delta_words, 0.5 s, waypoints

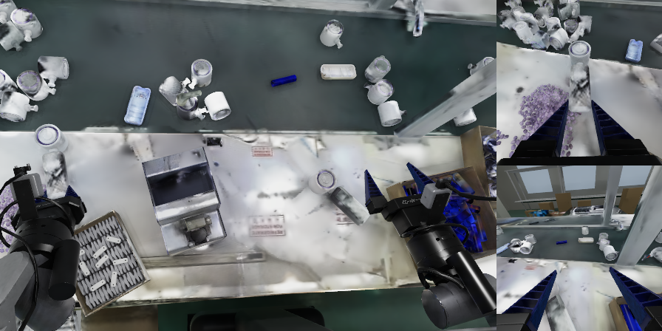R 416 682 215, -20 29 94, 98 1 21, 103. L -291 778 164, -21 67 72, 96 0 28, 45. Camera 824, 14 95 29, 99 -15 0

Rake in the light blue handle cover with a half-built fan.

L left 3 down 7 near 4 ccw 1 close 45
